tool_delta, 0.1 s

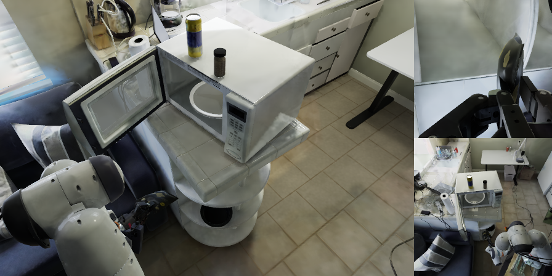R -242 1028 522, 54 37 75, -19 93 -32, 18. Camera 864, 0 75 66, 100 1 0

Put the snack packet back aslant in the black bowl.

R535576544502496501499
